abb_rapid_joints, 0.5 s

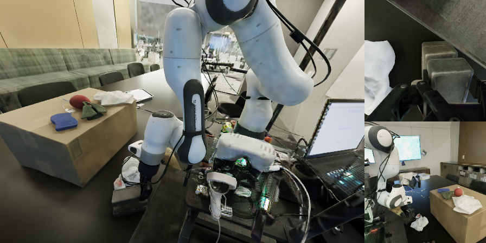R joints 23 45 10 -141 -13 198 6, 361 306 90, 9 25 -96, -57 81 16, 54. Camera 195 564 627, 17 -84 -52, -95 -29 15
MoveAbsJ [22.6,44.6,9.6,-140.9,-12.5,197.7,6.5], vmax, fine, tool0;
g_MoveTo 53.5;

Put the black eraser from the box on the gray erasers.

MoveAbsJ [23.0,44.2,9.2,-141.0,-12.2,197.2,6.5], vmax, fine, tool0;
g_MoveTo 87.8;
